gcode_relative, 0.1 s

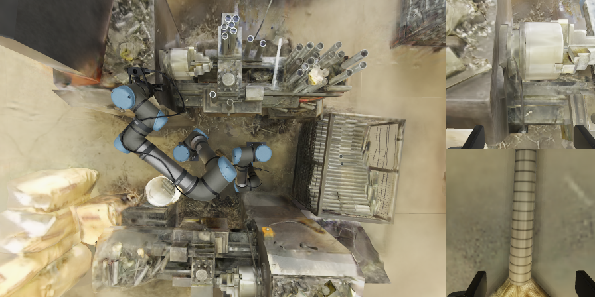R -258 -171 158, 9 1 -100, -98 17 -9, 88. L 376 345 1354, 50 0 -87, 0 -100 0, 87. Camera 75 -8 2141, -4 0 -100, 0 -100 0

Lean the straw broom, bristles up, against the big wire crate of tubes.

T1 G91 G1 X9.0 Y6.3 Z-6.0 A0.1 B1.1 C-0.7 S87.6
